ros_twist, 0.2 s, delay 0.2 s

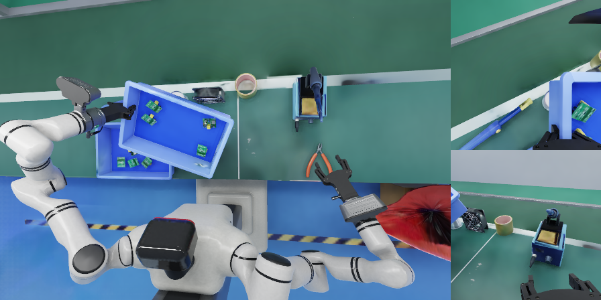R 230 -427 181, 75 29 -60, 36 -93 0, 62. L 427 228 259, 36 -18 -92, -45 -89 0, 6. Camera 294 -203 933, -2 16 -99, -1 -99 -16

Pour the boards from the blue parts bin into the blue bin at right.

right_twist: {linear: {x: 0.000, y: 0.000, z: 0.000}, angular: {x: 0.00, y: 0.00, z: 0.00}}
right_gripper: {position: 0.062}
left_twist: {linear: {x: 0.042, y: 0.162, z: 0.152}, angular: {x: 0.21, y: -0.56, z: -0.33}}
left_gripper: {position: 0.000}
